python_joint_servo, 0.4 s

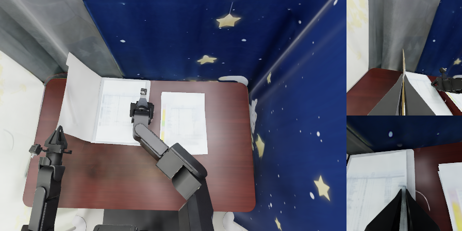R joints -39 -3 55 -64 -42 -49 41, 563 33 26, 64 10 -76, -2 -99 -16, 9. L joints -15 -27 5 117 41 5 -7, 395 314 204, 100 -6 7, -8 -97 24, 2. Camera 211 -120 1078, 27 1 -96, 3 -100 0
right.servo_j([-0.674, -0.052, 0.955, -1.115, -0.741, -0.864, 0.709])
right.gripper.move(0.009)
left.servo_j([-0.255, -0.463, 0.089, 2.037, 0.712, 0.093, -0.115])
left.gripper.move(0.002)

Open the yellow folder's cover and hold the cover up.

right.servo_j([-0.675, -0.058, 0.959, -1.096, -0.739, -0.858, 0.704])
right.gripper.move(0.005)
left.gripper.move(0.000)
